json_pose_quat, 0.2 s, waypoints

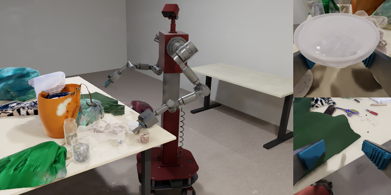R 525 -376 108, 76 0 -65, 0 -100 0, 74. L 331 475 62, 86 17 -48, 19 -98 1, 65. Base. Head 51 47. Camera 427 2018 843, -11 -93 -34, -99 12 0
{"right": {"position": [0.525, -0.376, 0.108], "rotation": [0.002, 0.909, -0.002, 0.416], "gripper": 0.074}, "left": {"position": [0.331, 0.475, 0.062], "rotation": [0.047, -0.856, -0.086, -0.507], "gripper": 0.065}, "base": [0.000, 0.000, 0.000], "head": [0.888, 0.819]}

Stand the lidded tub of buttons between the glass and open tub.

{"left": {"position": [0.289, 0.457, 0.052], "rotation": [0.047, -0.864, -0.077, -0.496], "gripper": 0.059}, "base": [0.000, 0.000, 0.002], "head": [0.886, 0.819]}
